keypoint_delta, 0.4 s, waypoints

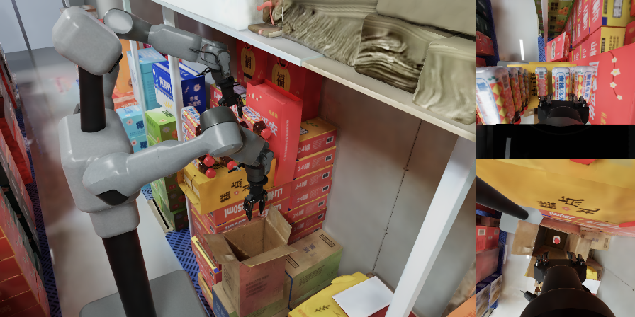R 64 951 1022, 0 100 0, 74 0 68, 62. L -17 670 1279, 19 98 4, 85 -18 49, 57. Camera 1428, 0 55 83, 100 0 0

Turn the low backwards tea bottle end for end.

R500500500500500500500500500 L520568505450515488480493504
